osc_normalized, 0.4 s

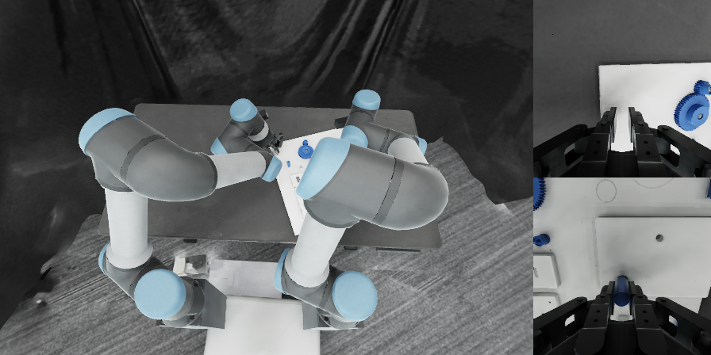R 476 -317 61, -16 0 -99, 27 -96 -4, 15. L 536 -44 39, 6 -33 -94, 26 -90 34, 14. Camera -92 -42 1046, 46 2 -89, 1 -100 -2

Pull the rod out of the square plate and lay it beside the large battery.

[0.002, 0.000, -0.005, 0.004, -0.064, 0.001, 0.99, -0.001, 0.002, 0.000, 0.003, 0.005, 0.000, 0.36]
